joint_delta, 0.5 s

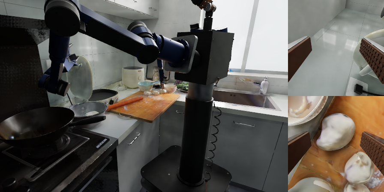R joints -5 53 -84 -83 -79 13, 456 -293 71, -10 -10 -99, -72 69 0, 69. L joints 51 -7 -102 -67 -84 53, 505 480 438, 63 -70 33, 7 -37 -93, 69. Camera -453 883 490, 66 -68 -32, -71 -70 0

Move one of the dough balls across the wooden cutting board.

R481508506485513495501 L500500500500500500501
